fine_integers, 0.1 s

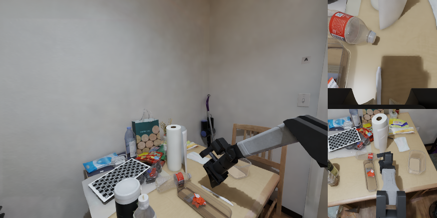R 488 -87 48, 60 0 -80, 4 -100 4, 28. Camera 164 455 525, 79 -60 -14, -61 -79 -4
48758,-8691,4757,29610,766,9827,2780

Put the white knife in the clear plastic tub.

49318,-8427,4900,29717,949,10327,2826
